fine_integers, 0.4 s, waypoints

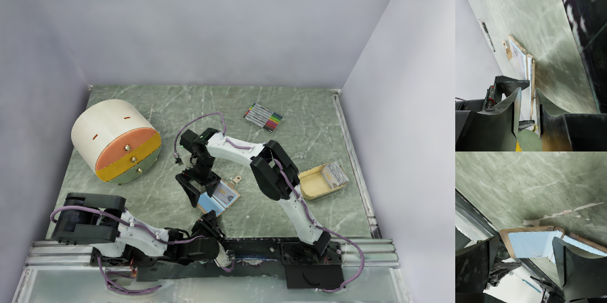R 185 63 34, -40 30 -87, 62 -60 -49, 78. L 113 22 41, 63 -56 -54, -39 37 -84, 20. Camera -180 10 948, 52 -4 -85, -1 -100 4
18491,6327,3359,-24476,-10612,3511,7807,11336,2164,4104,-9786,22434,-12192,2015

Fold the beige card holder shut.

19507,4977,7451,-24376,-10913,3146,8044,11305,2375,4002,-9787,22433,-12133,1976
